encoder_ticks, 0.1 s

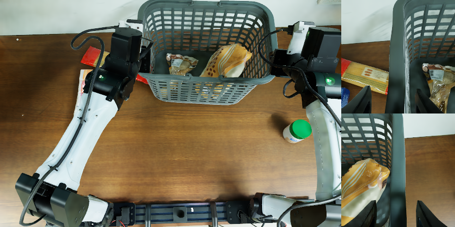R joints -6 83 85 -43 -2 1, 415 -289 302, 76 -4 -65, -7 -100 -3, 42. L joints -22 92 88 -33 -15 -7, 455 128 299, 81 -4 -58, -6 -100 -1, 41. Camera 23 24 894, 36 0 -93, -2 -100 -1
1976,2992,3015,1553,2024,2060,42,1799,3092,3045,1677,1874,1964,41

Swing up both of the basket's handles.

1983,3011,3012,1549,2039,2054,41,1802,3103,3042,1669,1884,1955,41
